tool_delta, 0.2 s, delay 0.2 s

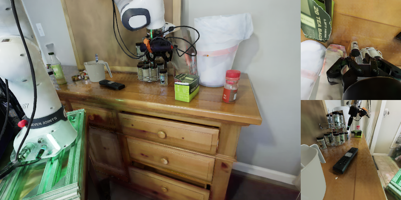R 36 226 819, 7 93 36, -97 -1 23, 57. Camera 348, -4 46 88, 100 8 0

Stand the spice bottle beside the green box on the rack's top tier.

R495493508500499497499
